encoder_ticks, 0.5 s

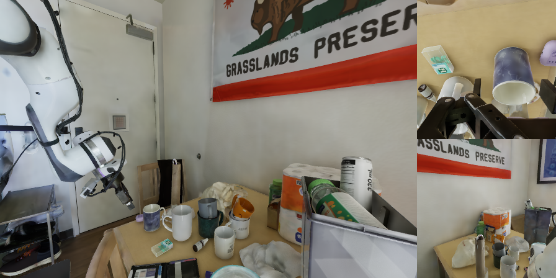R joints -3 8 41 -144 -65 150 102, 416 281 144, 43 -13 -89, 16 98 -6, 69. Camera 247 -464 517, 62 78 -12, 78 -62 1
2011,2138,2515,414,1305,3753,3205,69

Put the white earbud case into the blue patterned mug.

2146,2341,2469,565,1072,3619,3452,70
